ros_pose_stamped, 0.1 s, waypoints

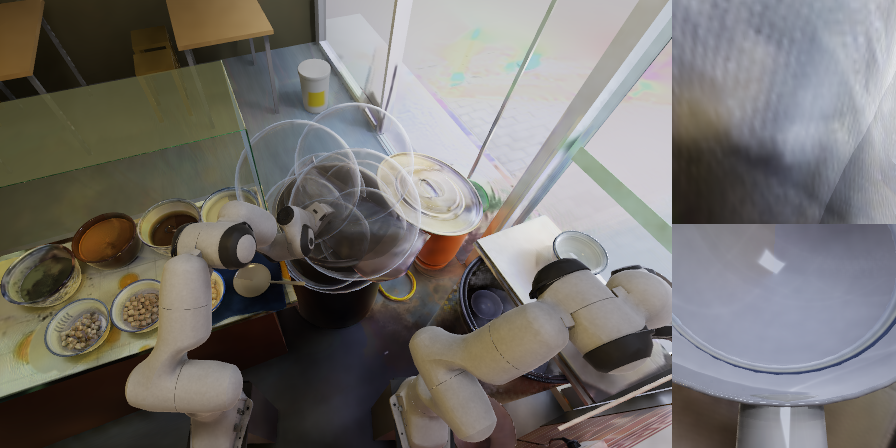R 166 -965 188, 13 -21 -97, -62 -78 9, 77. L 627 2 36, 35 -41 -84, 53 -65 54, 76. Camera -154 -25 1219, 56 -2 -83, -2 -100 1
right_pose: {position: {x: 0.1658, y: -0.9652, z: 0.1877}, orientation: {x: 0.939, y: -0.321, z: 0.094, w: 0.078}}
right_gripper: {position: 0.0766}
left_pose: {position: {x: 0.6273, y: 0.0016, z: 0.0358}, orientation: {x: 0.903, y: 0.325, z: 0.100, w: 0.264}}
left_gripper: {position: 0.0763}

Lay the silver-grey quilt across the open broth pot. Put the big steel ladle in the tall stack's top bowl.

right_pose: {position: {x: 0.1602, y: -0.9551, z: 0.2355}, orientation: {x: 0.940, y: -0.319, z: 0.093, w: 0.078}}
right_gripper: {position: 0.0769}
left_pose: {position: {x: 0.6276, y: 0.0018, z: 0.0258}, orientation: {x: 0.903, y: 0.325, z: 0.099, w: 0.263}}
left_gripper: {position: 0.0780}
